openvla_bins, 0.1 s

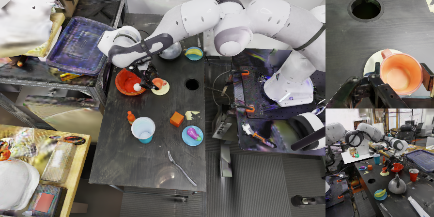R -22 -125 1062, 68 47 56, -21 86 -47, 59. Camera 943, -1 -45 -90

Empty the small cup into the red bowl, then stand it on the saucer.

129 128 128 128 128 129 56
